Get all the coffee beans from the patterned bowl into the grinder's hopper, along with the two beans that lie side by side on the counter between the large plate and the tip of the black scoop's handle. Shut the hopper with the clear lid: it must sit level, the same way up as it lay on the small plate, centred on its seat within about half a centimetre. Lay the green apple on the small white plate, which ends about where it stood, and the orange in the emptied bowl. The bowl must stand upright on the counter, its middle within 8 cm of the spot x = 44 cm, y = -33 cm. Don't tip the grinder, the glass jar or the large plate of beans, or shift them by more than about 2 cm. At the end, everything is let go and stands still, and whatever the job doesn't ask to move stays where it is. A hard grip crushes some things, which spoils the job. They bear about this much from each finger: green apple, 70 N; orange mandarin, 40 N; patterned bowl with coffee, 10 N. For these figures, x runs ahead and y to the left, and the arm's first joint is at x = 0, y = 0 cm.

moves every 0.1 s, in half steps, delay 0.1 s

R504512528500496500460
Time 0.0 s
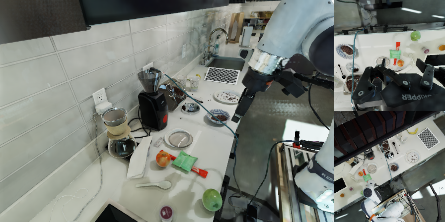C534 R554582366480598508448497415088e680503322

R506522555499494497460
R506524560499494497460
R505530576502492497460
R504534585502488497463
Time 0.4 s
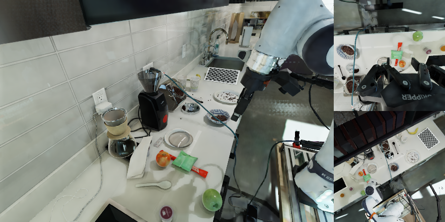C534 R555584371481598507449496414060e678502323

R505536595502486497472
R505530580502488497482
R504532582502488497492
R503532586502488497500
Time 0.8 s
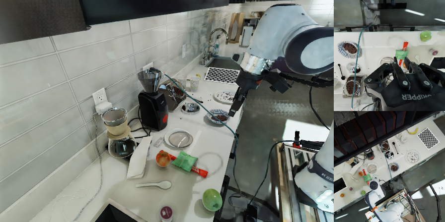C534 R557589381482598506452496412027e674499325

R504532596502486497500
R501526583502488497500
R500526587503488495500
R500528592503488495500
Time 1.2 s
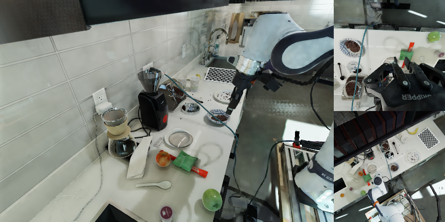C534 R558594391482598504456496410028e668496329

R501530602503486495500
R499526589503488495500
R500528592503488495500
R501530594505488496500
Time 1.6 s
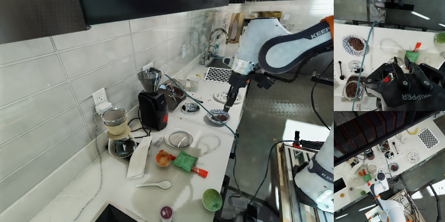C534 R560598402483599503460496408028e661492334

R504534604505486496500
R504528589503488495500
R503530594503488495500
R501530597503488495500
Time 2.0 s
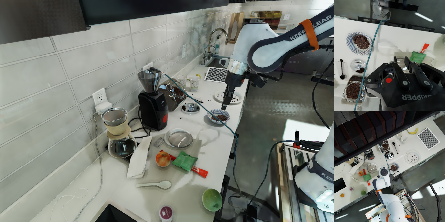C534 R561603414485599503465497406028e653490341

R502534604503486495500
R500528587502490497500
R498530588502490497500
R494532590501488498500
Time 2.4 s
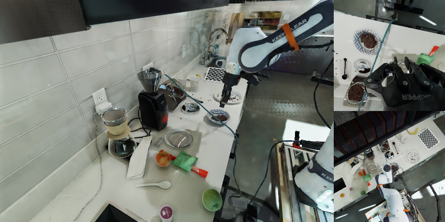C534 R564608426488599503469499405028e644489347

R494534597501488498500
R493530585501490498500
R493532587501490498500
R493534592501488498500
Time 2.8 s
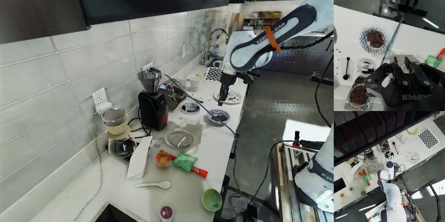C534 R565612436489599503473500404028e636490352

R497534601501488498500
R497530589501490498500
R497532592501490498500
R498534595501488498500
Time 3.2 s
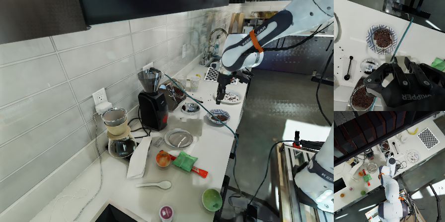C534 R566616447490599502478500403028e627492359

R501536602499488497500
R500530587499490497500
R502532588499490497500
R499532589498488496500
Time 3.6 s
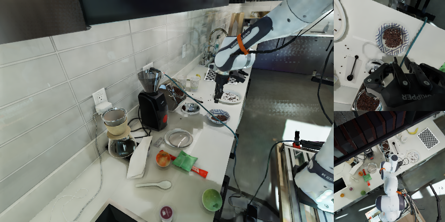C534 R567621459491600502482501402028e618495366

R500532596497488498500
R497526581497490498500
R496530582497488498500
R495532584497488498500
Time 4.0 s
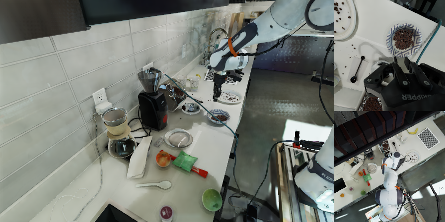C534 R569626471494600503486502401028e610501373

R495534593496488500500
R493530580496490500500
R495532584496488500500
R493534587497488501500
